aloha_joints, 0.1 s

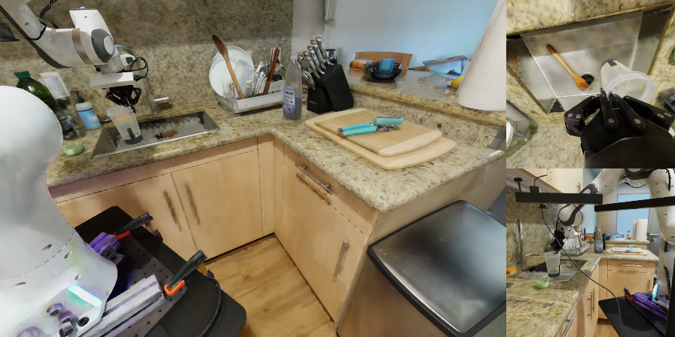R joints 47 18 2 -114 1 148 -5, 444 508 273, 17 21 -96, -79 61 0, 10. Camera 49 -433 513, 66 52 -55, 59 -81 -6
[0.821, 0.315, 0.031, -1.991, 0.012, 2.589, -0.095, 0.11]

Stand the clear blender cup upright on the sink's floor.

[0.821, 0.399, 0.031, -2.005, 0.010, 2.688, -0.100, 0.00]
